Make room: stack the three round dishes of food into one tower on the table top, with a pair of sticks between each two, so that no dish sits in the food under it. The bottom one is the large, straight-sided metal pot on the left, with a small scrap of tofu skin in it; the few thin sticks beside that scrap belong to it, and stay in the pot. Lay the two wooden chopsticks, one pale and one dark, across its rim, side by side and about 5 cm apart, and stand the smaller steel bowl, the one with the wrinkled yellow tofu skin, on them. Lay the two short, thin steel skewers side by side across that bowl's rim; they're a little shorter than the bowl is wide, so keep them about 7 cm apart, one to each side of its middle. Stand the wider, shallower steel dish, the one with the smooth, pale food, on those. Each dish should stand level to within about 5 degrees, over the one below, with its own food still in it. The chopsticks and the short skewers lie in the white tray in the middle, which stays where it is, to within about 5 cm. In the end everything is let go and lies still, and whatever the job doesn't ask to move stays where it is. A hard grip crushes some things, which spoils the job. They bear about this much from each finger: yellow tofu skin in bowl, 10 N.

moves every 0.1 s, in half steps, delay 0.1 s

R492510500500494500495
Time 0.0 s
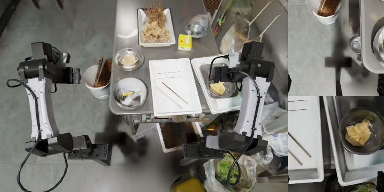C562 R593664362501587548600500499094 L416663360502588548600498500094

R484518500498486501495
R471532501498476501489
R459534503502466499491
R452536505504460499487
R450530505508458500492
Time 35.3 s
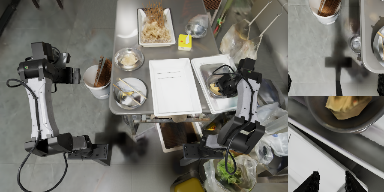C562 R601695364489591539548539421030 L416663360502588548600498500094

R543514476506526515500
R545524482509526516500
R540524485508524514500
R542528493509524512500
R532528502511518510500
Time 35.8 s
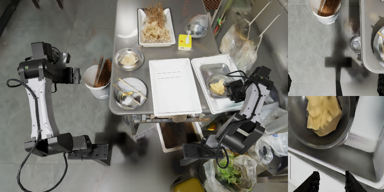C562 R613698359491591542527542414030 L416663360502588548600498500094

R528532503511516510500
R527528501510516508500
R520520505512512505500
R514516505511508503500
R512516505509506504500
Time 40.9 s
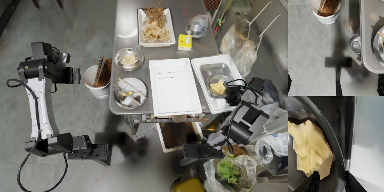C562 R621721367493585552511552415030 L416663360502588548600498500094

R501524498492500500500
R501512498
R502504499
hold
hold
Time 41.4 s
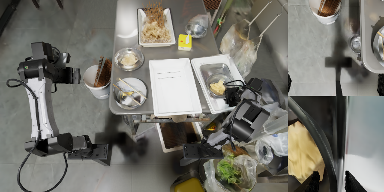C562 R621724367493587549511549414030 L416663360502588548600498500094

hold
hold
R501498502500500500495
R501498502500500500495
R501498502500500500490
R501496502502500499490
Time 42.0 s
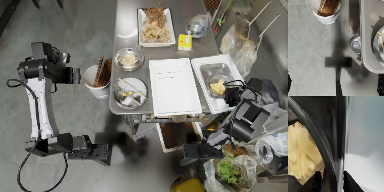C562 R621724367493587549511549414022 L416663360502588548600498500094

R501496502502500499490
R501496502500500500491
R501496502500500500492
R501496502
R501496502
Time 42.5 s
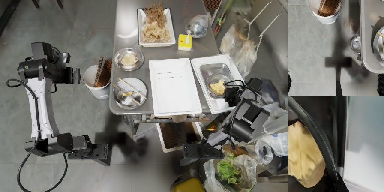C562 R621724367493587549511549414006 L416663360502588548600498500094

R502494501
R501494502500500500495
R502494501500500500495
R500494500500500500495
R500494500502500499505
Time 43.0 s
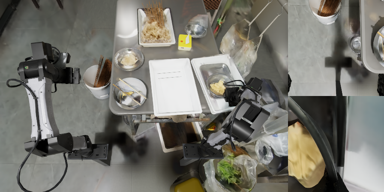C562 R621724367493587548511549413006 L416663360502588548600498500094

R500482500
R500468500
R501454502
R501444504
R499454502
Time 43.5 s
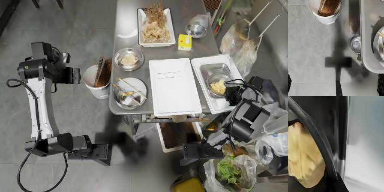C562 R621721367493588547510547413006 L416663360502588548600498500094

R496468499
R495476497
R498476499506500498500
R498474501507500496500
R501474502507500496500
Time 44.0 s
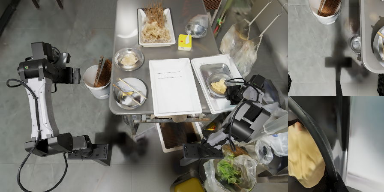C562 R621719366492589546510546412006 L416663360502588548600498500094

R501476504507500496500
R501482504506500498500
R501492504
hold
hold
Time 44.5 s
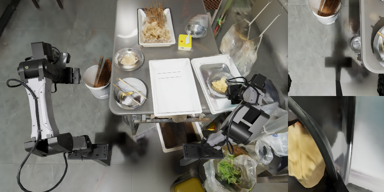C562 R621716367494587548511548413006 L416663360502588548600498500094

hold
R499476502
R497454503
R494416502
R487392497
R456392491501494502500
R424406485497488505500
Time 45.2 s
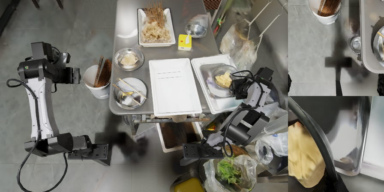C562 R622699369497585552512552416006 L416663360502588548600498500094

R395452480492484508500
R393484479490484509500
R403506478490488509500
R410518481491490506500
R412528482491492505500
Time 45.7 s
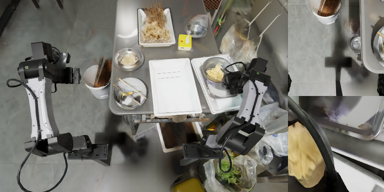C562 R604688368488584552522554419006 L416663360502588548600498500094

R417532483490492503500
R420530486492492502500
R423528490494494500500
R425528491496494499500
R427526497497494497500
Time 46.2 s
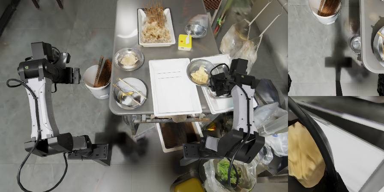C562 R582690365479585548530552420006 L416663360502588548600498500094

R430524500499496496500
R432520508501496496500
R430518510503496497500
R431518512505496497500
R431518514505496497500
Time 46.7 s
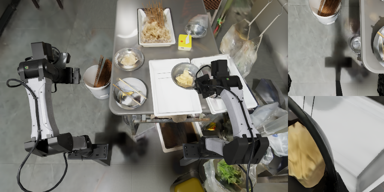C562 R565691363473586544538551423006 L416663360502588548600498500094

R429518515505498497500
R428518517507498496500
R428520519507498496500
R428522523505498497500
R424524526505498495500
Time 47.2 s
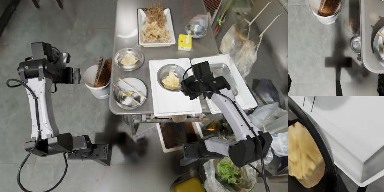C562 R546690360467585542545553428006 L416663360502588548600498500094

R423524529505498495500
R419514532509496495500
R417504537512496499500
R415500539515496500500
R411504538513496501500
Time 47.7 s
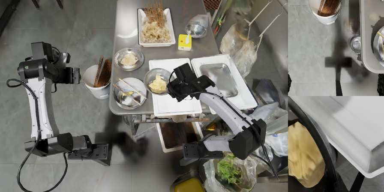C562 R530693358464586536553551432006 L416663360502588548600498500094

R410508534513496501500
R414508533512496499500
R414512533513496501500
R412514534513496501500
R422514535513498501500
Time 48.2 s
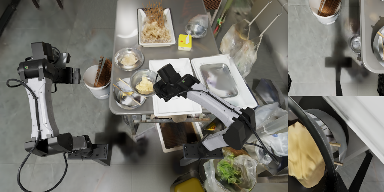C562 R513695358460586533558551437006 L416663360502588548600498500094

R428516534513498501500
R436516533513498501500
R442516532513500501500
R446518531513500501500
R456516530512502499500
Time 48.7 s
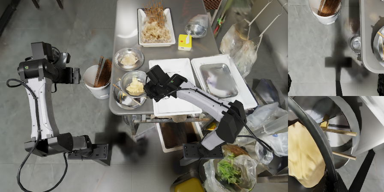C562 R503697358458585531561552440006 L416663360502588548600498500094

R463514531512502499500
R465512532513502501500
R467514532513502501500
R467516530512502499500
R465516530512502499500
